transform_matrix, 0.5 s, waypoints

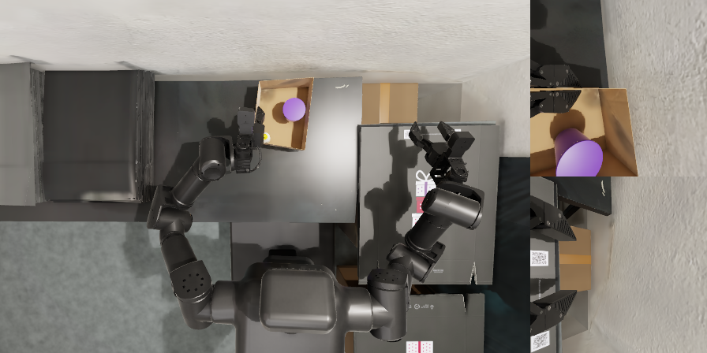R 477 -479 128, 71 0 -71, 1 -100 0, 81. L 526 103 111, 62 -7 -78, -11 -99 0, 3. Camera 374 39 1149, -8 3 -100, 0 -100 -3
right matrix: 0.708 0.005 0.707 0.477 0.005 -1.000 0.002 -0.479 0.707 0.002 -0.708 0.128; gripper: 0.081
left matrix: 0.780 -0.109 0.616 0.526 -0.085 -0.994 -0.068 0.103 0.620 0.001 -0.785 0.111; gripper: 0.003

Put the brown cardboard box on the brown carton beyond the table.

right matrix: 0.653 0.158 0.741 0.480 0.132 -0.987 0.094 -0.434 0.746 0.036 -0.665 0.160; gripper: 0.075
left matrix: 0.780 -0.115 0.615 0.521 -0.087 -0.993 -0.074 0.103 0.619 0.004 -0.785 0.119; gripper: 0.030
